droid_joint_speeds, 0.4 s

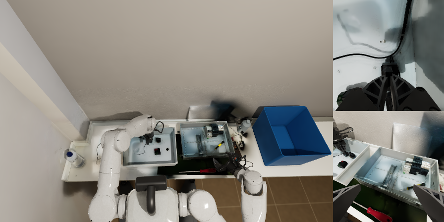R joints 12 56 -7 -130 56 32 48, 261 -399 260, 74 34 -58, 40 -92 -2, 89. L joints 160 95 -115 -67 100 -20 44, 480 44 60, 0 0 -100, 99 -11 0, 9. Camera -92 -48 1341, 54 -3 -84, -4 -100 1

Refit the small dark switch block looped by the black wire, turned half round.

[0.00, 0.00, 0.00, 0.00, 0.00, 0.00, 0.00, 0.01, -0.15, -0.02, -0.03, -0.08, -0.07, -0.10, 0.05, 1.00]
